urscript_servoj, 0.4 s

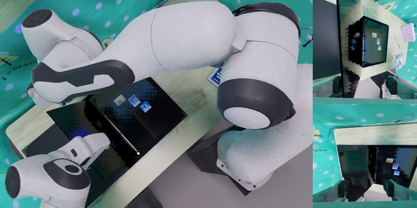R joints -7 18 39 -114 10 119 66, 462 95 250, -31 22 -93, 5 -97 -24, 64. L joints 2 -26 -4 -170 -41 129 73, 280 156 197, -12 -49 -87, 5 -87 48, 75. Camera 146 31 1056, 16 -14 -98, -64 -77 0
servoj([-0.1303, 0.3140, 0.6835, -1.9958, 0.1797, 2.0789, 1.1497]) # right
rq_move(47) # right
servoj([0.0360, -0.4559, -0.0760, -2.9615, -0.7210, 2.2428, 1.2752]) # left
rq_move(10) # left

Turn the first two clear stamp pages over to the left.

servoj([-0.3399, 0.1360, 0.6444, -2.2991, 0.4569, 2.3108, 0.7558]) # right
rq_move(60) # right
servoj([0.0931, -0.1592, 0.0287, -2.9123, -0.7527, 2.3700, 1.5391]) # left
rq_move(6) # left
